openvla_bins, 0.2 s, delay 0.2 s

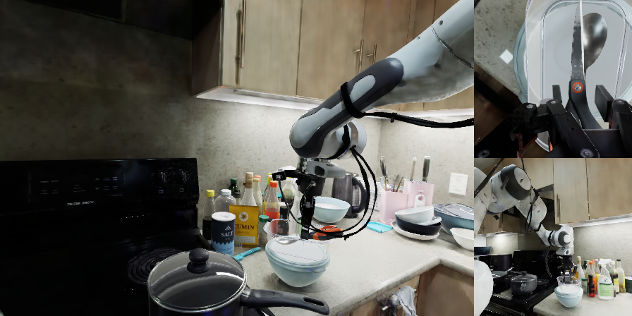R 198 211 667, -9 99 10, 33 -7 94, 40. Camera 432, 4 -99 -10

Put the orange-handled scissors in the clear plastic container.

133 104 124 128 128 128 116
